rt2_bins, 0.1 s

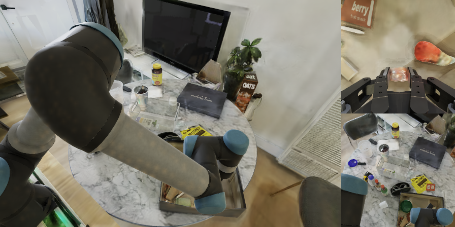R 501 -461 47, 0 -1 -100, 100 -9 0, 31. Camera 122 -470 729, 60 41 -68, 60 -80 4

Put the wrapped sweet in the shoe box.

0 128 128 128 128 128 128 240
